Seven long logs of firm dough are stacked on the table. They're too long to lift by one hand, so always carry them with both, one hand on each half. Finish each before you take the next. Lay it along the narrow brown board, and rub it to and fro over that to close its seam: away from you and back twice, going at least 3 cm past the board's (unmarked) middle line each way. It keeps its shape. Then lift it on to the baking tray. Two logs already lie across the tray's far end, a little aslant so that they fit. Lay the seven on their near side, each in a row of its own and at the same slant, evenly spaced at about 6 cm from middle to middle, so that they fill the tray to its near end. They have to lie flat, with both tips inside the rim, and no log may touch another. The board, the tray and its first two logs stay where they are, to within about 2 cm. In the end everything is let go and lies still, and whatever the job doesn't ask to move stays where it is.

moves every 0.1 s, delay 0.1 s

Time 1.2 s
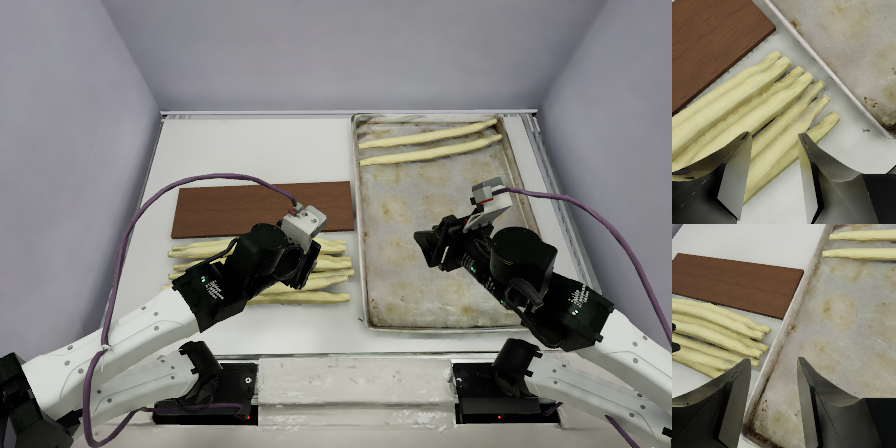C560 R538650335454529584588520542038 L484675334550556566579501438038

R467509509504482491500 L469508505495515525500
R465510510504481491500 L468509504494517524500
R464508510505480492500 L468509503493519522500
R460508511505479492500 L466510502491521520500
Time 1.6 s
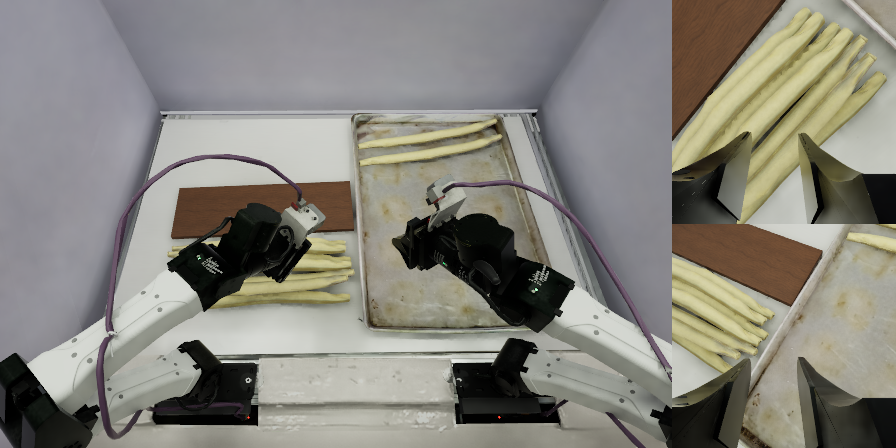C560 R529660337446540574583509556038 L474678336541571557571515431038

R458506511506478492500 L466510503490522518500
R467493510507483497500 L478506500492519512500
R465488511508482499500 L479506499492520509500
R462485513508481500500 L477506499491521507500
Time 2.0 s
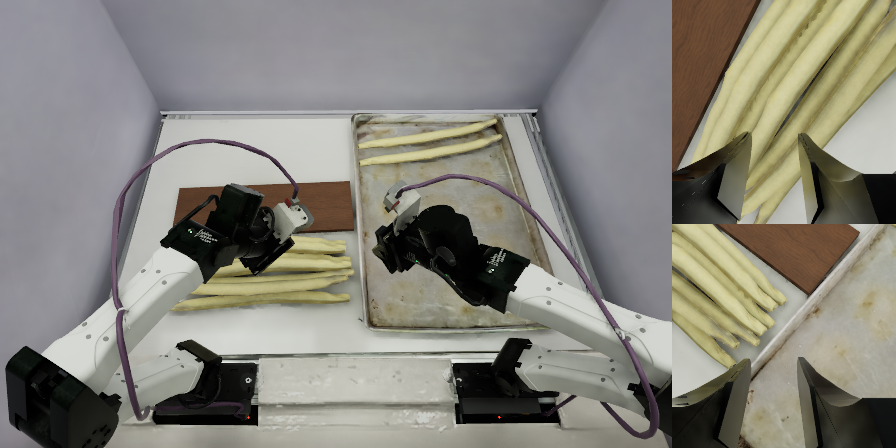C560 R520672338440551561572500569038 L463682339535582545558519420038

R465484513508483501500 L481503501492518504500
R463492514506482500500 L478504502492518502500
R462495513506480500500 L478505500491521500500
R466489514507483502500 L483503500493518499500
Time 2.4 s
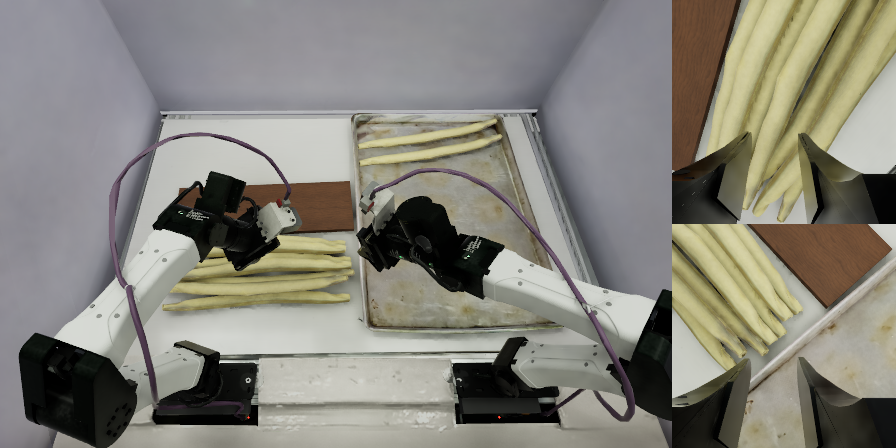C560 R512676340435556551560497580038 L455685340535588533546515412038

R462493514506482502500 L479501502493518496500
R461494514506480502500 L480500500494520494500
R463490514506482503500 L484497500495518492500
R461495515506481502500 L480497501496517490500
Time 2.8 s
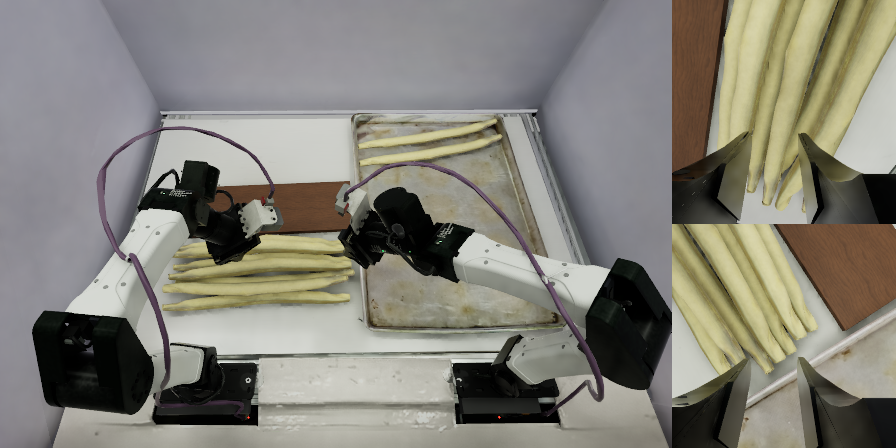C560 R503682343430560539546496589038 L446687343539589523536508407038

R460497513505479502500 L482496499496519487500
R462494513505481503500 L486494498497517487500
R463497512504481504500 L485499499498515486500
R468498509504482504500 L490503496499514485500
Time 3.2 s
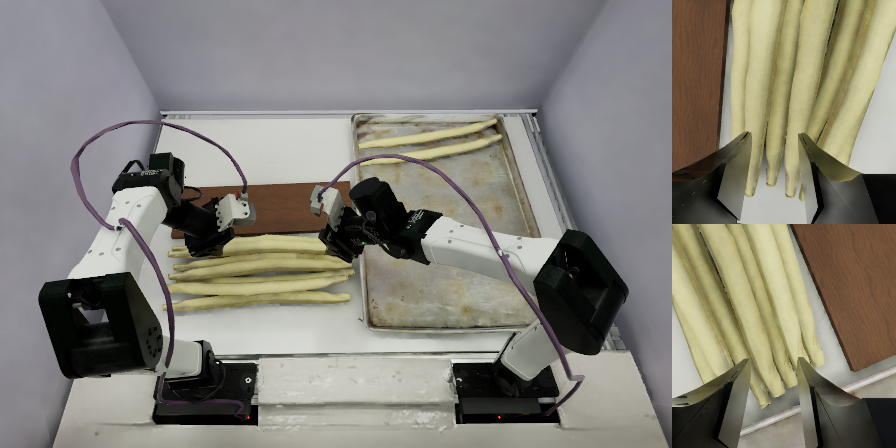C560 R494688346427563526530495595038 L436688346547587515526503403038

R474492509504486504500 L496502495500512487500
R475492509504487504500 L495503497501509487500
R478491507503488505500 L498500498502508487500
R478492507502488505500 L498500499502507487500
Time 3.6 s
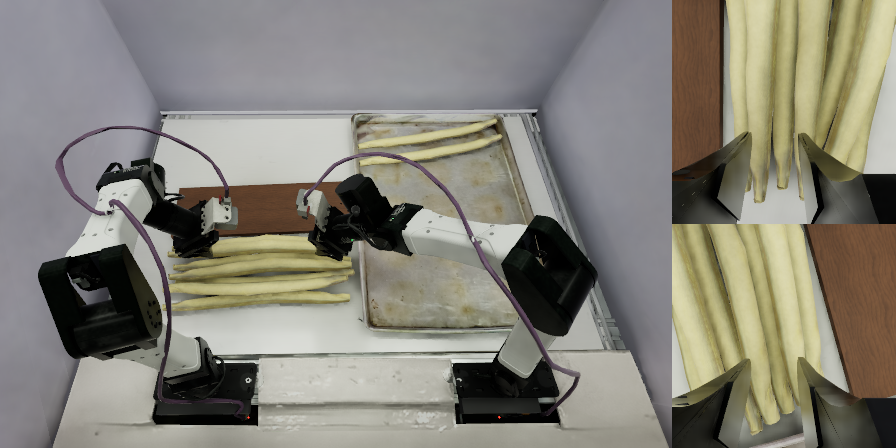C560 R488691347424563518519495598038 L431691346555583511517502402038

R481494506502489504500 L497500500501505488500
R485492505502491503500 L501497498501504489500
R487490505502492503500 L504495498501503490500
R487489505502493504500 L503495498501502490500
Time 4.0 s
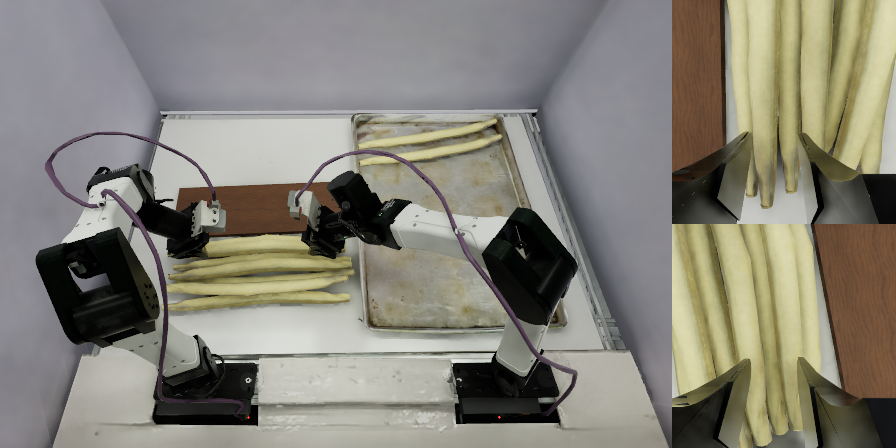C560 R484694348423563511511496599038 L428693347560579511513504401038

R486490505501493504500 L502495498500502490500
R487492505501493504500 L501496498500501490500
R487492505501494503500 L502496497500501490500
R490490504501495504500 L505495496500501491500
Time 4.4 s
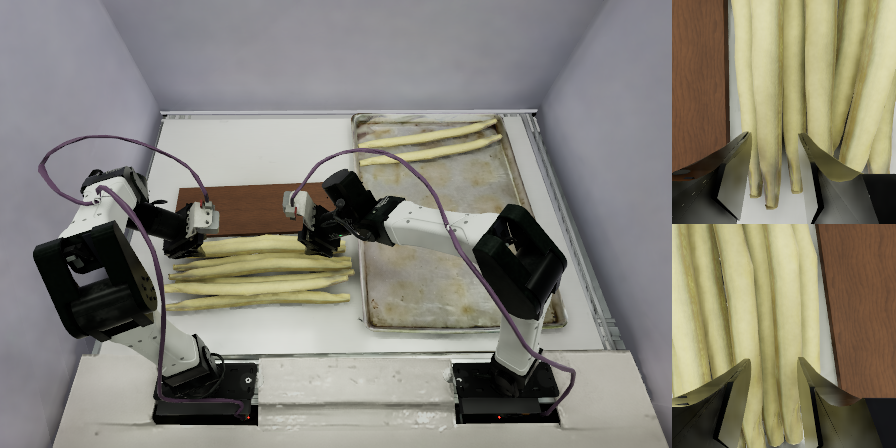C560 R481695349422563508507496600038 L426694348563577512512505401038

R492488503501496504500 L507493496499501491500
R494486503501497504500 L508493496498500492500
R494486503502497504500 L508492495497500492500
R494486504502497504500 L508492495497499493500
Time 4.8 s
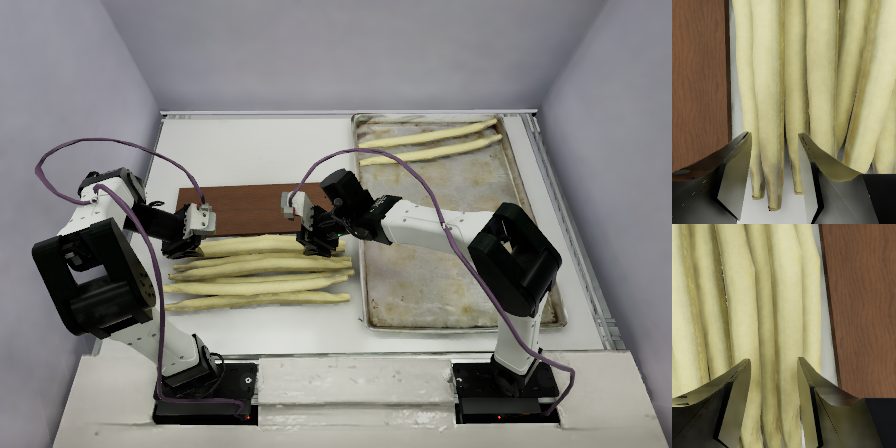C560 R480696349422563506505496600038 L425695348564576512511507401038

R494486504502497504500 L508492495497499493500
R495487504502498503500 L507493495498499494500
R497491502 L506496495498499495500
R499496500 L504498497498500497500
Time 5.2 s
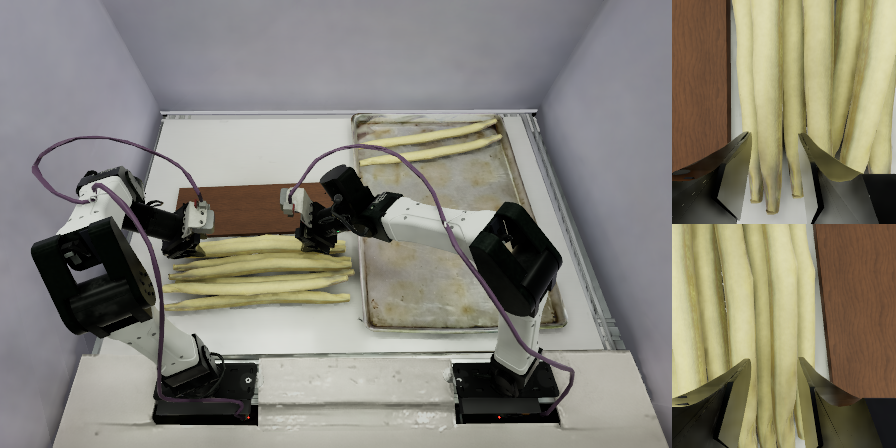C560 R479693350420560506503495600038 L427693348567573512511505401038

L502499498
hold
hold
hold
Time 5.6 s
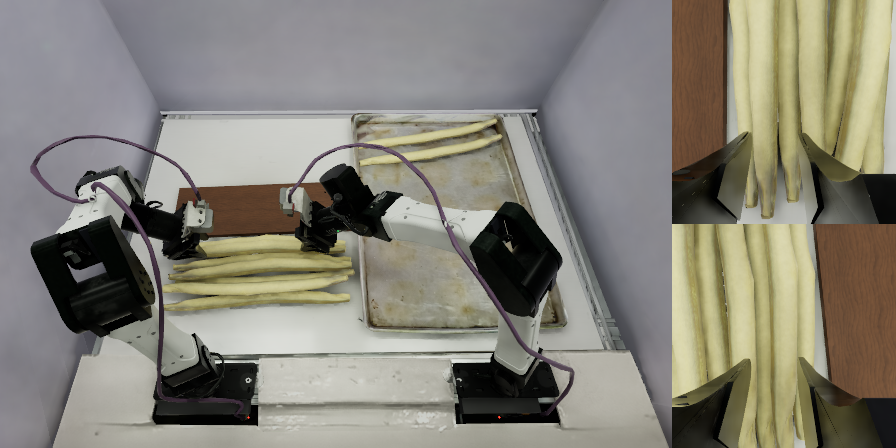C560 R479693350420560505503495600038 L428693347569571511512503401038

hold
R500505502 L500507504
R501510503 L500513507
R501514505 L501517509
R502517506 L500518509
R502519505 L501516508
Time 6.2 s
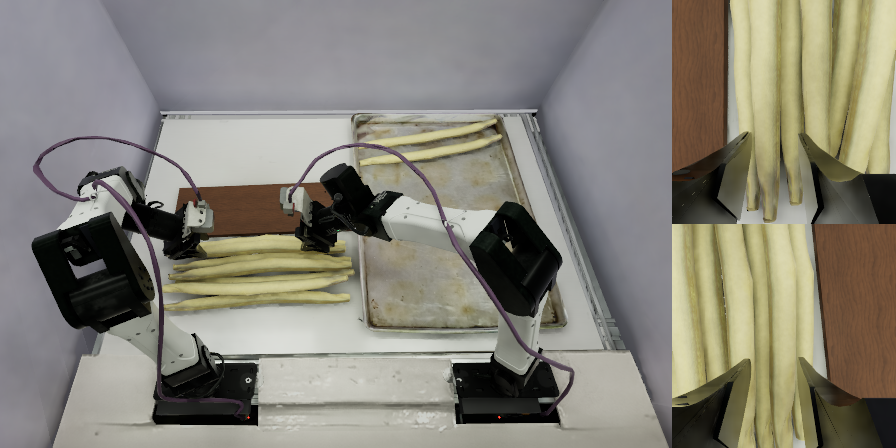C560 R479693351420560505503495600038 L427695348569571510512503401038

R502518503 L503513505
R502518501 L504513503
R503519500 L505514502
R503521501 L505516502
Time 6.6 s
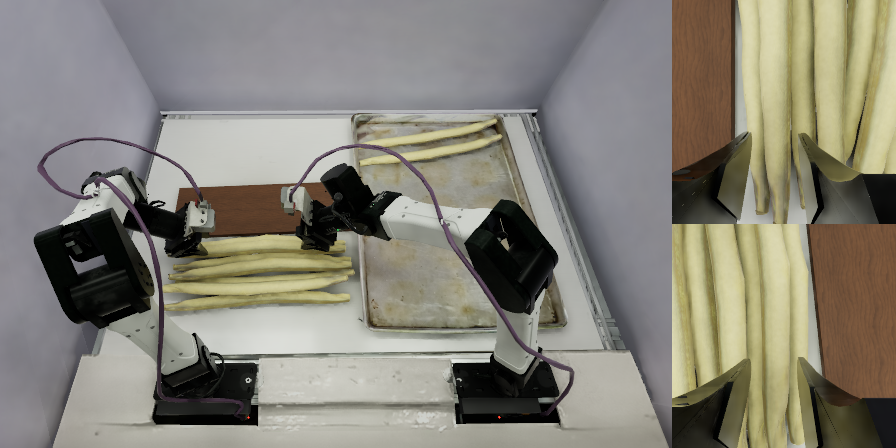C560 R479695352420559506503494600038 L427697350568572512511506401038

R505523501 L505516502
R504520500 L505513501
R504517498 L504510500
R503514497 L504508498
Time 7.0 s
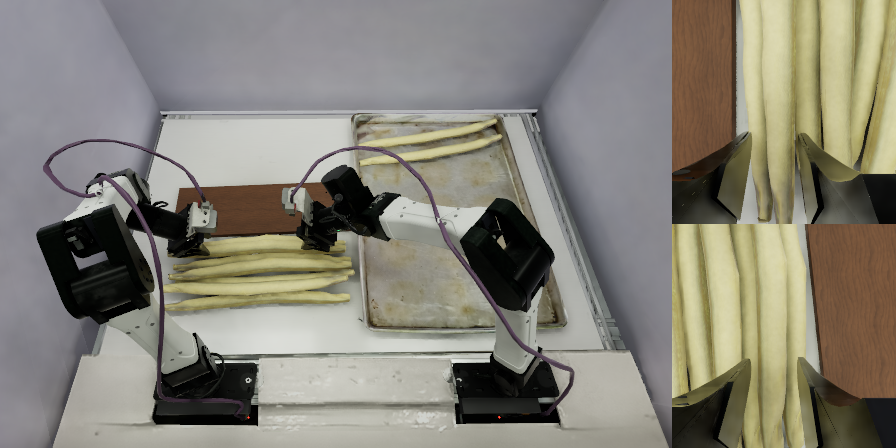C560 R479697353420560506503494600038 L427699352568572511511505401038

R503514497 L505507498
R504514497 L505507497
R504515497 L505507497
R503513497 L504506497
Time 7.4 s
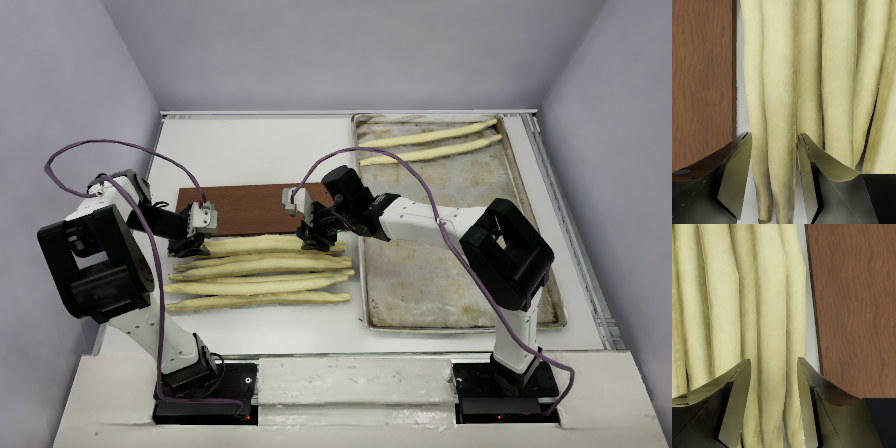C560 R479698353420559506503494600038 L427700351568572511511505401038

R502509499 L502503499
R500503500
hold
R500498501
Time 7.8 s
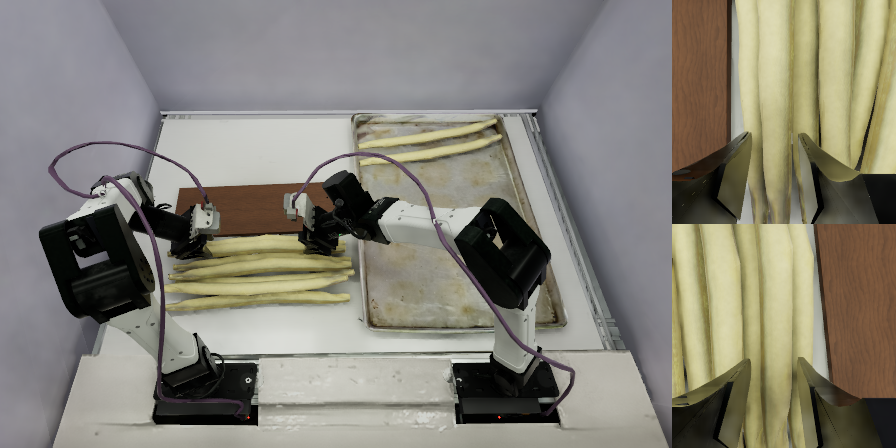C560 R480701352420560505503495600038 L428701351568572511512504401038

hold
R501504500 L500505500
R500509500 L500510500
R500511500 L500512500
R500512501 L500511501
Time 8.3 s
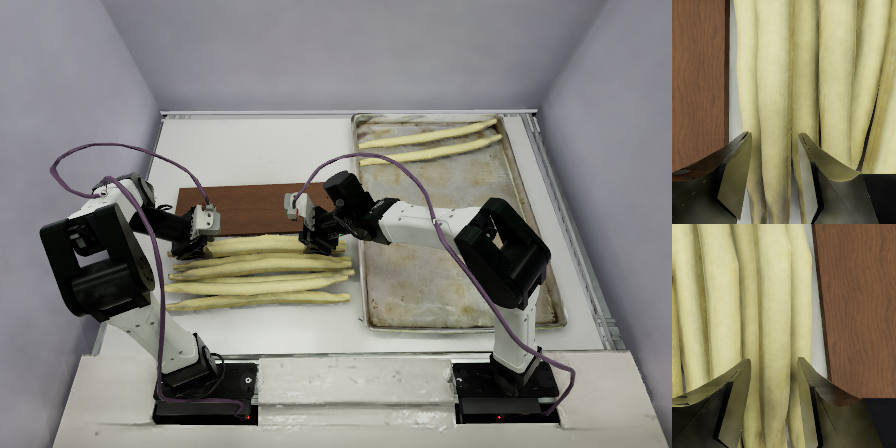C560 R480701352420560506503494600038 L428703351569572510512503401038

R500512500 L499509503
R500511501 L499508503
R500507501 L499506503
R499507501 L500506502
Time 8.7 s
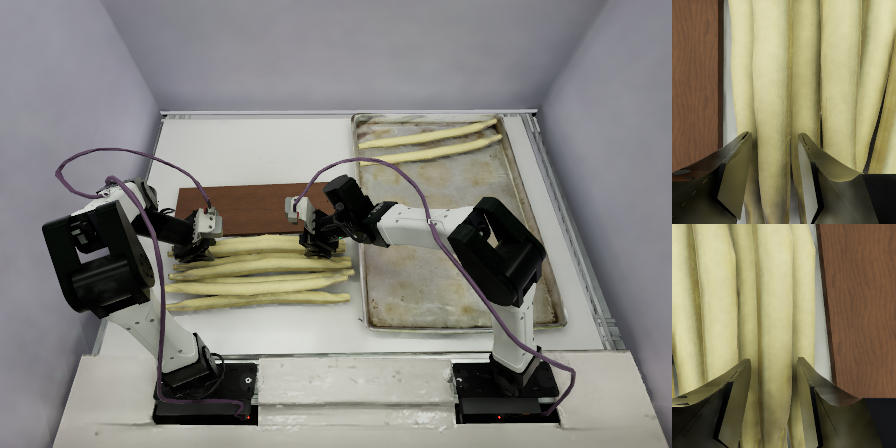C560 R480705352420560505503495600038 L428706351569572510512503401038

R499507501 L499505502
R499506500 L499505502
R500505499 L499505502
R501503499 L500504502
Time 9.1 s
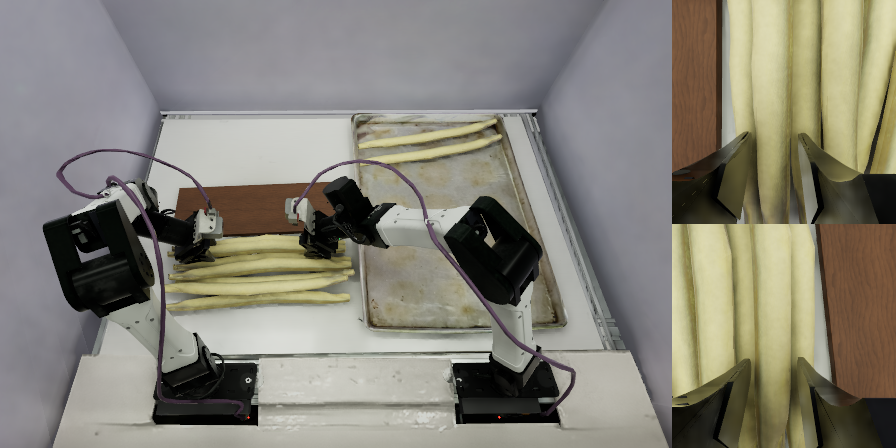C560 R480706353420560506503494600038 L428707351569572510512503401038

L500504501
L500504501
L500504501
L500504501
L500504501
L500504501
L500504501
L500504501
L500504501
L500504501
R500501500499500500474 L500504501501500501474
R500501500499500500474 L500504501501500501474
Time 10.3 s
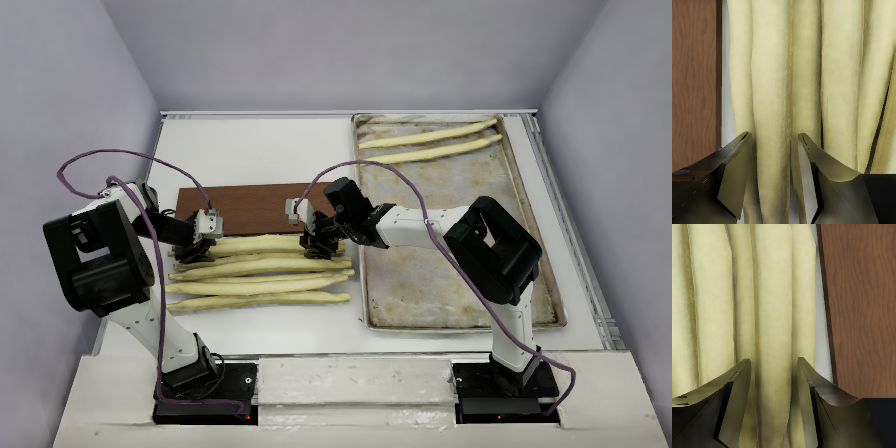C560 R480706352420560505502495600035 L428707351569572510512503401035

R500501502500501500481 L500504501501501501481
R500501501500501500485 L500503499500501501486
R500501501500501500485 L500503499500501501486
R500501501500501500485 L500503499500501501486
L500503499
L500503499
L500503499
L500503499
L500503499
L500503499
L500503499
L500503499
L500503499
L500503499
L500503499
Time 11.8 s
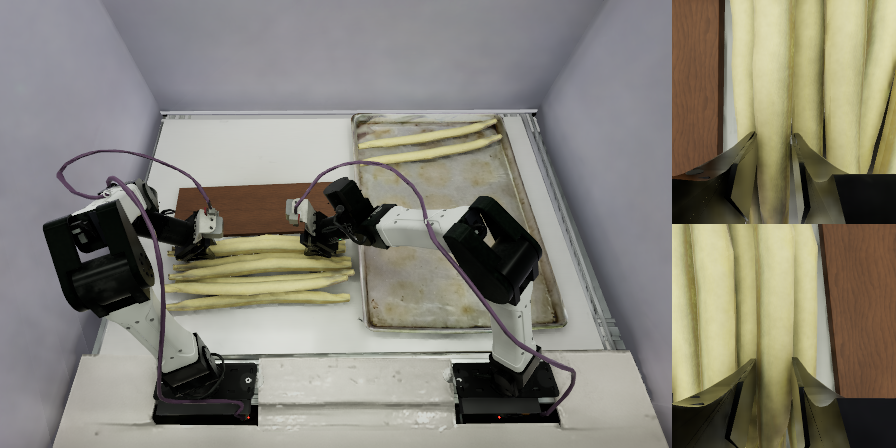C560 R480707352420559505502495600028 L428707351569572511513503401028

L500503499
L500503499
R500493500 L500495499
R500485499 L500488498
R500472499 L500474498
R500458499 L500461499
R500454513499500499490 L500456512
R501451527499500500490 L500453525500500501490
R502456530 L501458527
R503471535498499501490 L503474531499499500490
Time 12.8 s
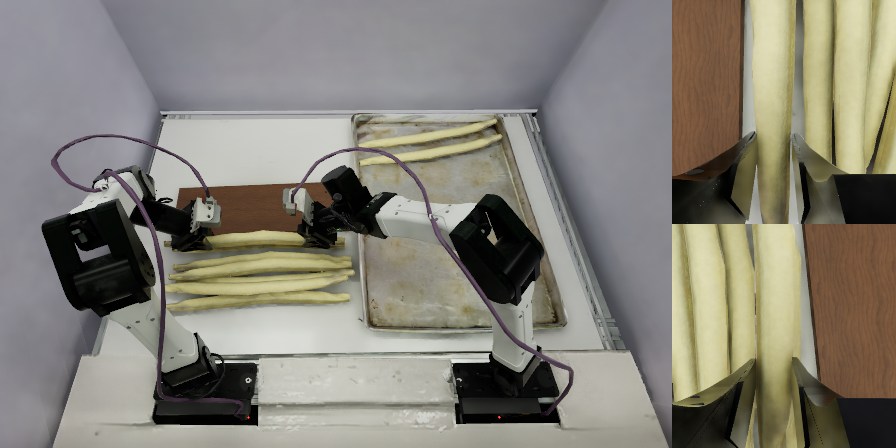C560 R479700357421560506503494600028 L427699356568573511512504401028

R503486536495498501490 L502489530496499499490
R501491539495498501490 L501495533496498499490
R502495536496498502490 L501499531497499499490
R502497530498498502490 L502500524
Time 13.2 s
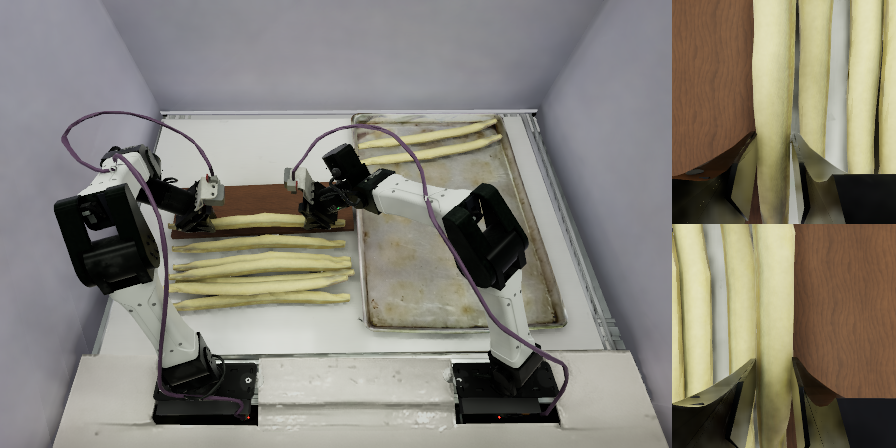C560 R480701368421561503502498600028 L428701367568573509513500401028

R502501521 L501504516
R501503515 L500506510
R501497511501500503490 L500500507
R500495510502500503490 L499498505503500500490
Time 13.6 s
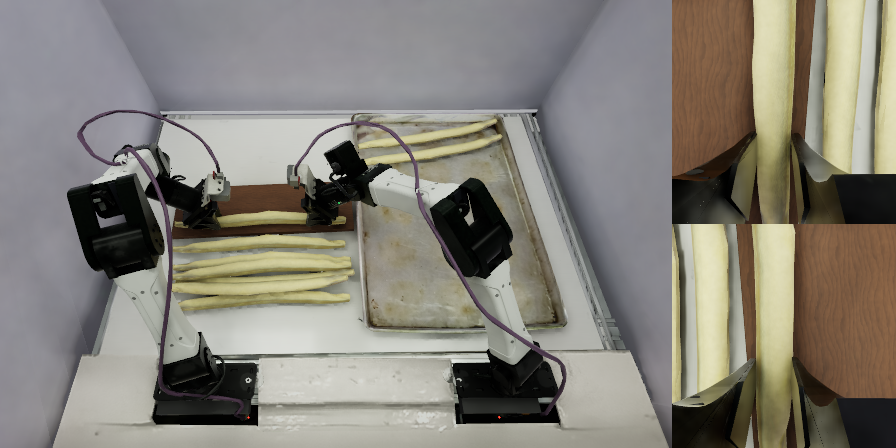C560 R480707373421562500502502600028 L428707371568573507514497401028

R500496509503500503490 L499500504503500500490
R500496509503500502490 L499500504503500500490
R500496508503500502490 L499501503
R500496508503500502490 L499502503
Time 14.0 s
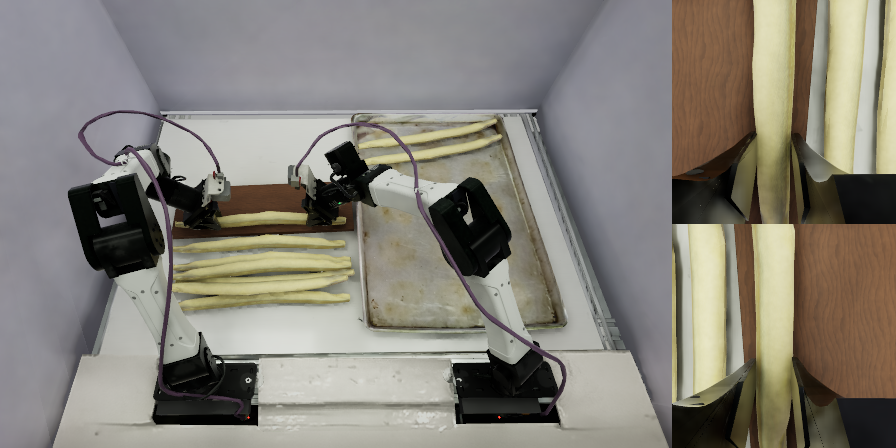C560 R480707373421561500501502600028 L428707371568573507514497401027

R500496508503500502490 L499501503
R500495508503500502490 L499499503
R500495508503500502514 L499499503503501500514
R500495508503500502507 L499499503503501500508
R499495508503500502506 L499499503503501500506
R500495503 L499497503
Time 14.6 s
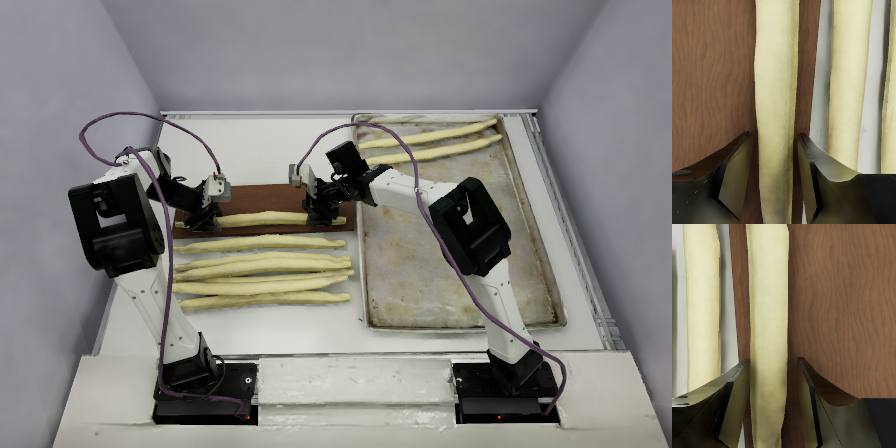C560 R480707374420560500501501600037 L428708372568573508514498401037

R500495504 L499495502
R500496504 L499494501
R500496504 L499495501
R500499504 L499498501
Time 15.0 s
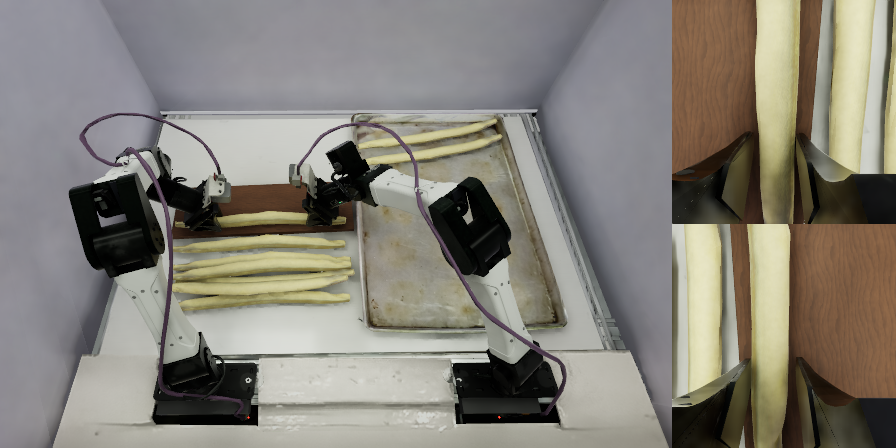C560 R480707374420560500501501600036 L428708372568573508513498401035

R500502503 L499501501
R499504503 L499504502
R499507503 L499507502
R499507503 L499506501
R499507503 L500506500
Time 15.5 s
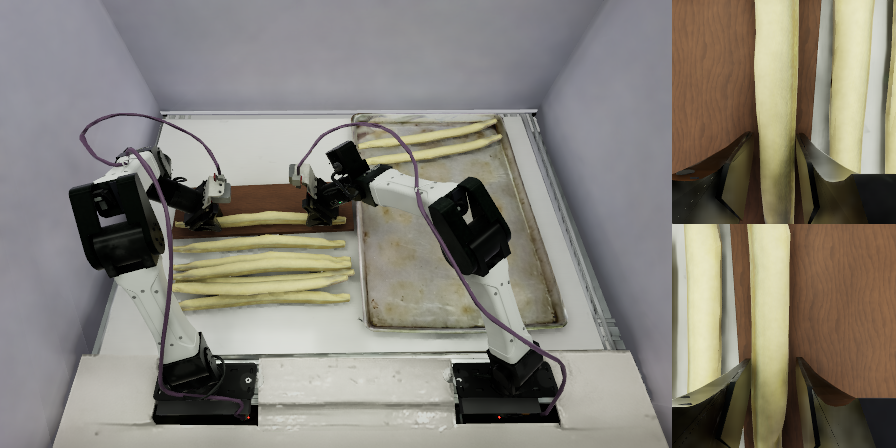C560 R480707374420560500501501600036 L428708372569572508513499401035

R499507503 L499505500
R499507503 L499505500
R499506503 L499505500
R500506503 L499505500
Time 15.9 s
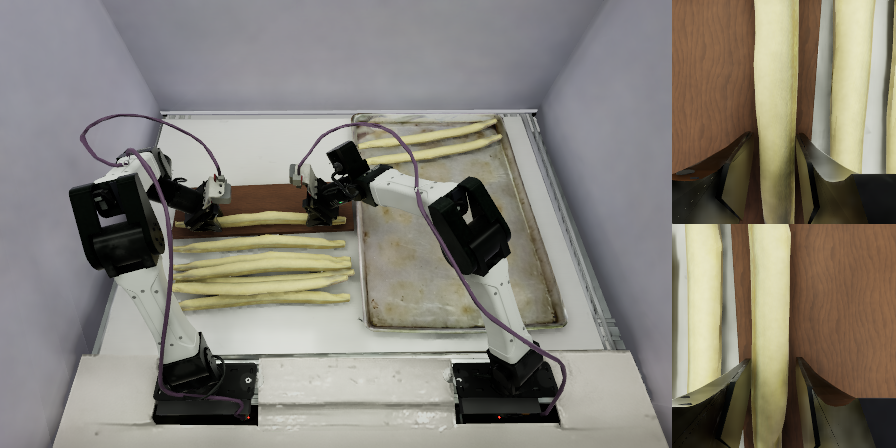C560 R480707374420559500501502600036 L428709372569572508513499401035

R500506503 L499505500
R500506503 L499505500
R500506503 L499505500
R500506503 L499505500
R500506503 L499505500
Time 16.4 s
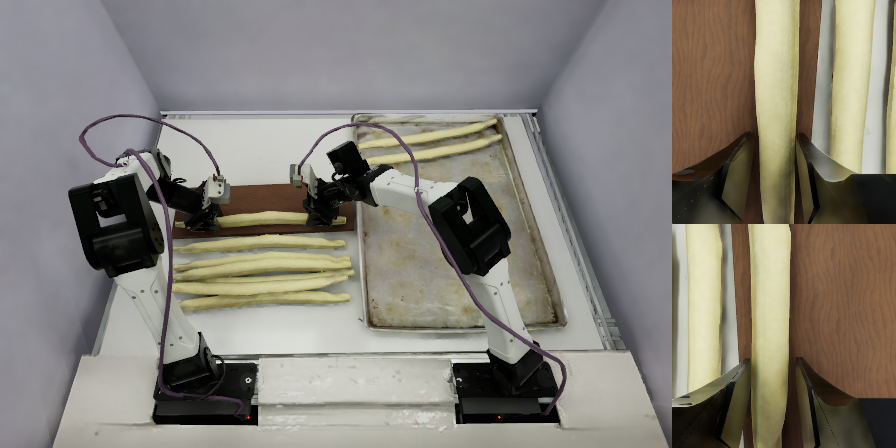C560 R480708374419559499501502600036 L428709372569572509513499401035

R500506503 L499504500
R500506503 L499505500
R500506503 L499504500
R500495503 L499497500
R500484503 L499490500
R500487503 L499492500
R500491503 L499495500
R500491503 L499495501
R500491503 L499495501
R500491503 L499495501
R500491503 L499495501
R500491503 L499495501
R500491503 L499495501
R500492502 L499495501
R499492499 L499495501
R499494495 L499495502
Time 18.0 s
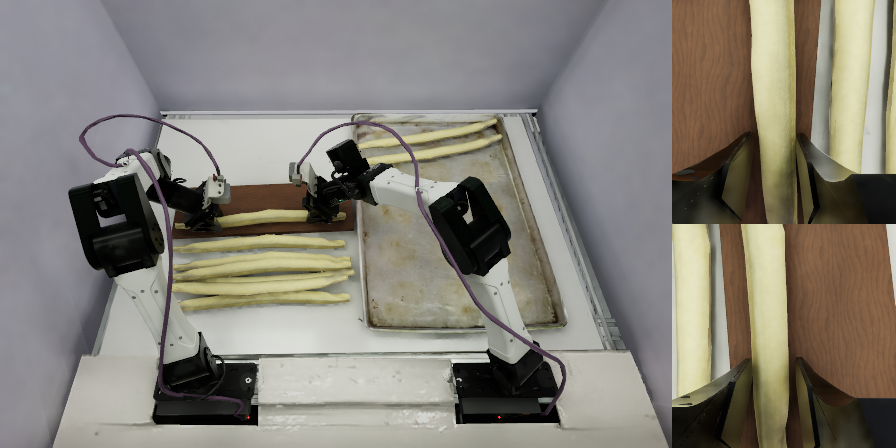C560 R480707376420560503502498600036 L429709372569572509513499401035

R499494495497499501500 L498495501
R499494495497499501500 L498496501
R499495495 L498497501
R499496494 L499498501
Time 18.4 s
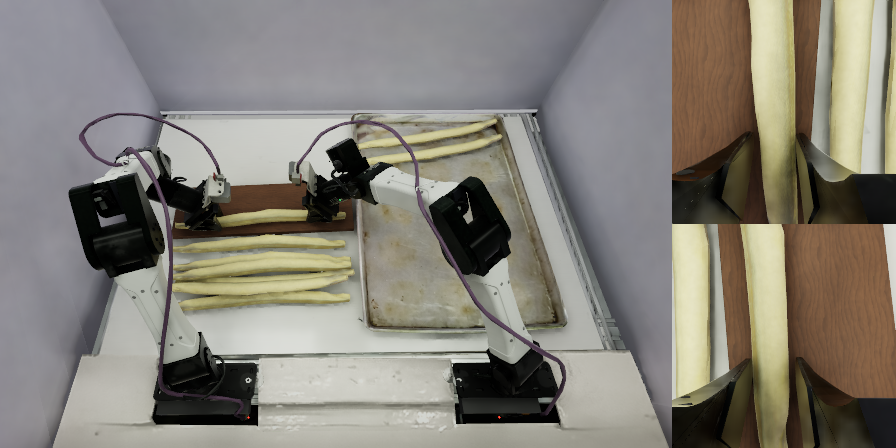C560 R481707376421561503502498600035 L429708372569572508513499401035

R499496494 L499498501
R499496495 L499498501
R499497495 L499498501
R499497495
R498496495
